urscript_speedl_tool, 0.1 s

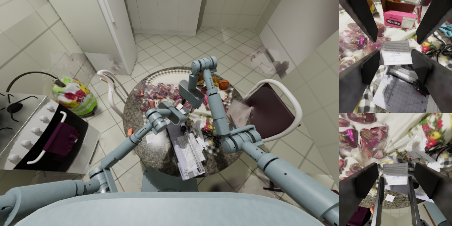R 117 623 399, 3 100 1, 64 -1 -77, 73. L 85 645 374, 53 72 45, 66 -3 -75, 60. Base. Head 0 60. Camera 792, 0 87 50, 100 0 0

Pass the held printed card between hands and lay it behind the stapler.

speedl(in_tool([0.039, -0.032, -0.089, 0.10, 0.08, 0.02]), a=5) # right
rq_move(47) # right
speedl(in_tool([0.000, 0.000, 0.000, 0.00, 0.00, 0.00]), a=5) # left
rq_move(89) # left
set_base([0.000, 0.000, 0.00])
set_head([0.00, 0.00])
